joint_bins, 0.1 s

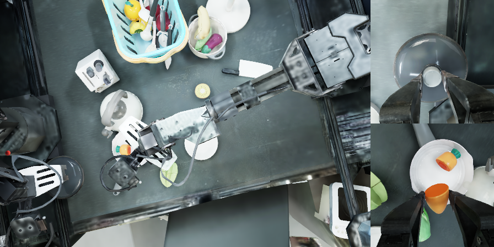R joints 11 41 -28 1 54 -25, -119 138 80, -9 39 -92, 82 55 15, 31. L joints -53 -34 60 -7 54 37, -152 371 94, -17 -2 -99, -6 100 -1, 25. Camera -118 20 727, 5 -2 -100, -22 -97 0

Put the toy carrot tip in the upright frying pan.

125 131 124 144 130 82 69 128 128 128 128 128 128 47
